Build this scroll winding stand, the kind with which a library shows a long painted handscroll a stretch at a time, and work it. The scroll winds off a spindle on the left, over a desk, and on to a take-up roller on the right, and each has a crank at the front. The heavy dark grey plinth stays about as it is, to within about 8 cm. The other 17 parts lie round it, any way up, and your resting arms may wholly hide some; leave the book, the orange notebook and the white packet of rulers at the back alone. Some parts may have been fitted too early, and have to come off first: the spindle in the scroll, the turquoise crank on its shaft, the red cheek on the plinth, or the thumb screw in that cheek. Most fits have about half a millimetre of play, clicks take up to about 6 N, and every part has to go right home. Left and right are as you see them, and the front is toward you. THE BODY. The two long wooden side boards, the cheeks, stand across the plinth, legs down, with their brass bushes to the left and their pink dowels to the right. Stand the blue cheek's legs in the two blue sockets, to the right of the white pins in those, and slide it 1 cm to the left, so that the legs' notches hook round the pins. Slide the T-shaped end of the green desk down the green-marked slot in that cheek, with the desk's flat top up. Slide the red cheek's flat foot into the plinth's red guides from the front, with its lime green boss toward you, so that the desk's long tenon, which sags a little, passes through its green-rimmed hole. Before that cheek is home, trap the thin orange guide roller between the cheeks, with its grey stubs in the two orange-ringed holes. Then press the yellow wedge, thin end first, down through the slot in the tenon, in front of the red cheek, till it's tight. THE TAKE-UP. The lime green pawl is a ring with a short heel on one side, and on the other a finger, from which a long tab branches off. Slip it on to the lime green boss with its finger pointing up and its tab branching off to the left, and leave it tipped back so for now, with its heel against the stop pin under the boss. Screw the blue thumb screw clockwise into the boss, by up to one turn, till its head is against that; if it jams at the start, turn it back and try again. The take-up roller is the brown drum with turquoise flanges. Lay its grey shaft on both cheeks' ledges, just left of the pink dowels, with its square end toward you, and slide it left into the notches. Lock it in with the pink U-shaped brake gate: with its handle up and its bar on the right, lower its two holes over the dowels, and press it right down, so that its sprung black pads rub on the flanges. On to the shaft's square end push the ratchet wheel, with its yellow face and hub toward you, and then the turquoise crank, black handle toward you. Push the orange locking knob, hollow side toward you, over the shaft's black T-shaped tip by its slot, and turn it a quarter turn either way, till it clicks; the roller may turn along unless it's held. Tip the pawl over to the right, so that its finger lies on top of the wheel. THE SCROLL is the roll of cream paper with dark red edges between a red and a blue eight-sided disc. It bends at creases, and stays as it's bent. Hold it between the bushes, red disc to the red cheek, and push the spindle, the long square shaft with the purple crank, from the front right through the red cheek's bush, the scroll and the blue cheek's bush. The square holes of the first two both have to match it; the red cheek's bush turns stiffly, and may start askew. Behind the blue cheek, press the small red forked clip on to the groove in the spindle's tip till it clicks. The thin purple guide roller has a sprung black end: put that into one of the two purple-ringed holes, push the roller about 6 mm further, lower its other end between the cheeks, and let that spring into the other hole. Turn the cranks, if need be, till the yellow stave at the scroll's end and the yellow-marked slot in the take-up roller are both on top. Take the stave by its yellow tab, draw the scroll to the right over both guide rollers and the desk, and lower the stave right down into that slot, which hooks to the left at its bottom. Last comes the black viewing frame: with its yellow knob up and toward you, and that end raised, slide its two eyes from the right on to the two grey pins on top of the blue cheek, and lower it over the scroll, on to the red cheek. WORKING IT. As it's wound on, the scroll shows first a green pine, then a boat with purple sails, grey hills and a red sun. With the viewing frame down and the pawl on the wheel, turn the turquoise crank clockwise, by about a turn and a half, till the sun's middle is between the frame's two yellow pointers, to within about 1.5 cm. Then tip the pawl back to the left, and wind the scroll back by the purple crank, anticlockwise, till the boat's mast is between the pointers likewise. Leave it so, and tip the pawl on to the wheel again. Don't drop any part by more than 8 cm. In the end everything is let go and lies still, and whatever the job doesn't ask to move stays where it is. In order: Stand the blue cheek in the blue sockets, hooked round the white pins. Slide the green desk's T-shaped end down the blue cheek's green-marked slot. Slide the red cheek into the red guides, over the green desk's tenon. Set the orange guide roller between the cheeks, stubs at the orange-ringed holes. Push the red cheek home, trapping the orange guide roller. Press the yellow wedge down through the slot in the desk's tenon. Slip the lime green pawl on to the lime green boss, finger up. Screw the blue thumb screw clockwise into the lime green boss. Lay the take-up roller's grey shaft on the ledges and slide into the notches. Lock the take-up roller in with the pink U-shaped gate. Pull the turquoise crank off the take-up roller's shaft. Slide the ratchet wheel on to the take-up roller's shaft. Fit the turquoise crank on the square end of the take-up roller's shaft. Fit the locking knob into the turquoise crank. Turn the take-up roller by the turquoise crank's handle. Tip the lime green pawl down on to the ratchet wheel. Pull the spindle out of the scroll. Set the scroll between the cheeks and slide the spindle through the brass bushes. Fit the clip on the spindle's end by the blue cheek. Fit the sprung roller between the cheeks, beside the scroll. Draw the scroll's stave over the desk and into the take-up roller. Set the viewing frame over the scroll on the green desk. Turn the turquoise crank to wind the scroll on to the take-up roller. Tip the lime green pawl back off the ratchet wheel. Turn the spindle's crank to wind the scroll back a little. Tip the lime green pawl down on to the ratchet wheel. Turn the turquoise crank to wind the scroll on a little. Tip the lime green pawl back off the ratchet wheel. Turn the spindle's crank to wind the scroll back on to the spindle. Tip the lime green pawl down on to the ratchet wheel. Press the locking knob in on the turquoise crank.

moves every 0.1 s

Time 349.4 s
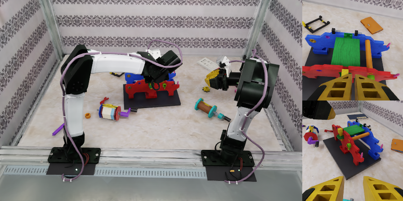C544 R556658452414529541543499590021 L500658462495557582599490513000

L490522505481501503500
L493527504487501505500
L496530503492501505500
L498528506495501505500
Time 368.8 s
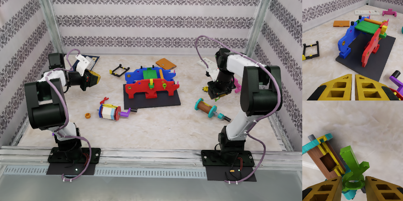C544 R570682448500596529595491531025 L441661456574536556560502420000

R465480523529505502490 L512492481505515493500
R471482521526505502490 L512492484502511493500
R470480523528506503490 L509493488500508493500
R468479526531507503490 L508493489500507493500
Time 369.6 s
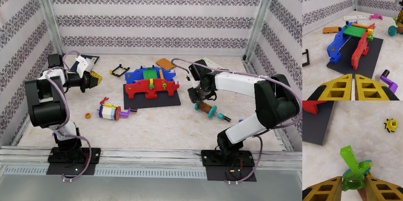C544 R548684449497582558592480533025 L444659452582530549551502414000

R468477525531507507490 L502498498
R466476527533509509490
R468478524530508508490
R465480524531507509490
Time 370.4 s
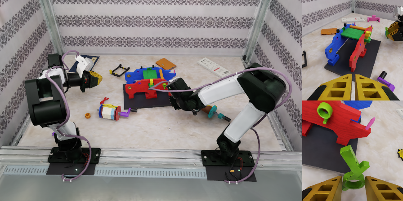C544 R529687453496556583591469526025 L444658452583529548550500413000

R463478518530506513490
R464480515529505513490
R474473515525506513490
R479469518523505513490
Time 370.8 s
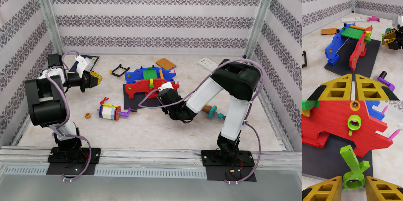C544 R519690455494542591592466522025 L444658452583529548550501413000

R482468519521505513490
R483473518518504511490
R486473518514504510490
R488470518512504511490
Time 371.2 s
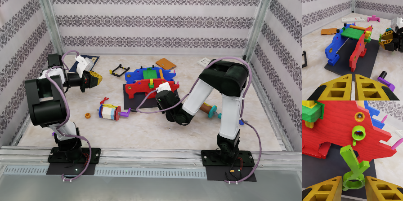C544 R516690458494534594592466519025 L444658452583529548550501413000

R489469519511504511490
R491473519510503510490
R494477519509503508490
R493478518508503508490
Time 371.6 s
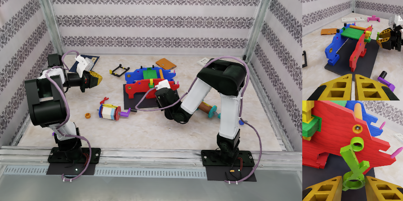C544 R516688461495532595593467516025 L444658452583529548550501413000

R491477517508502509490
R490477514508501509490
R491478511507501509490
R490479509507500509490
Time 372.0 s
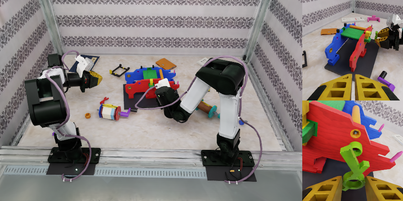C544 R516688463495531595593466515025 L444658452583529548550501413000

R490479509507500509490
R490479509507501509490
R491479509507501509490
R492482507506501508490
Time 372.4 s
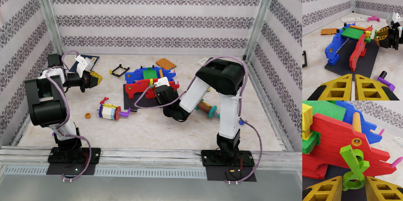C544 R514685464494528596594469515025 L444658452583529548550501413000

R496487505504501506490
R498492503503501504490
R500495502502501502490
R500497501
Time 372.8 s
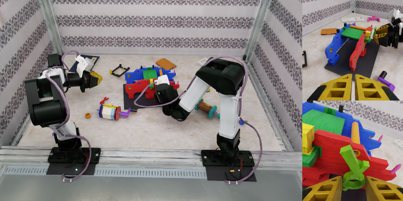C544 R513683465493525597595473514025 L444658452583529548550501413000

hold
hold
hold
R502501499
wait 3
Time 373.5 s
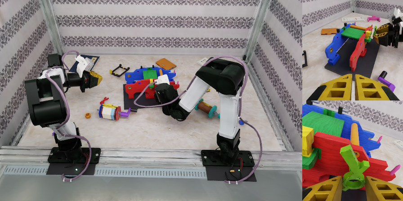C544 R513682465494524597596473513025 L444659452583529548550501413000

hold
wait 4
R501501503501500500490
R501501506502501500490
R501500507503501500490
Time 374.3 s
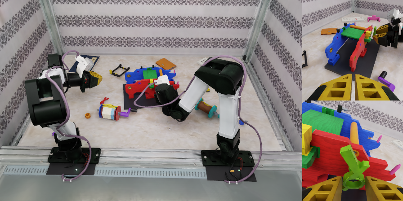C544 R514684465494524597595472512025 L444659452583529548550501413000

R500498506503501501490
R499494504503500502490
R499493503503500502490
R499495503502500502490
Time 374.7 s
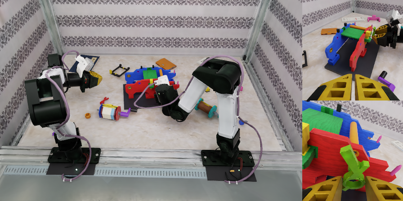C544 R514683466495523597595472512025 L444659452583529548550501413000

R500496502
R500497502
R499498501
hold
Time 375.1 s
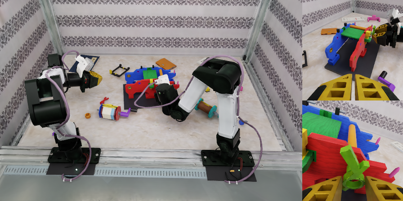C544 R514683466495522597596473511025 L444659452583529548550501413000

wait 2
R499500503500500501490
R499500505501501502490
R499500505
R499501504
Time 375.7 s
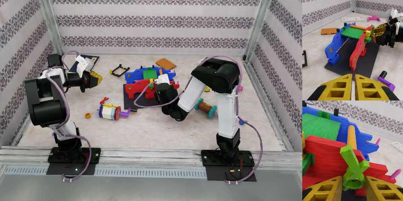C544 R514683468496521598596473510025 L444659452583529548550501413000

R499499505501500501490
R499499506503500501490
R499499505501498501490
R499498504499496501490
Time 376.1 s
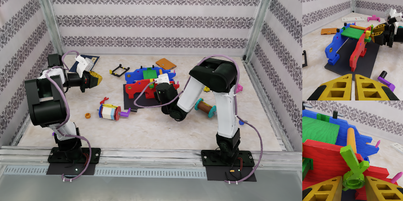C544 R514682469496519598596474509025 L444659452583529548550501413000

R499498502497498500490
R499499501495500500490
R500499499497502500490
R500499498499503500490
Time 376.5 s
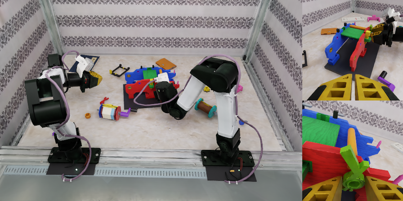C544 R513682470496521598596474510025 L444659452583529548550501413000

R500499498500501501490
R501499499500500501490
R502499500
hold
R500499498
R500499498
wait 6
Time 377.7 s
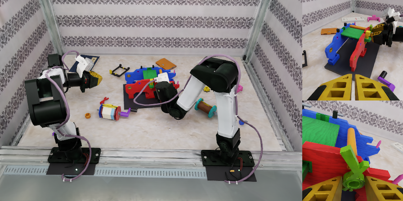C544 R513682470496521598596474509025 L444659452583529548550501413000

hold
hold
hold
R500499501501499500490
R499499503503499500490
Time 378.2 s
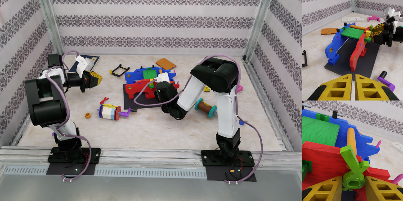C544 R513682470495521598596475510025 L444659452583529548550501413000

R499498504502497500490
R498497504500496500490
R498498504498498500490
R498497504497500499490
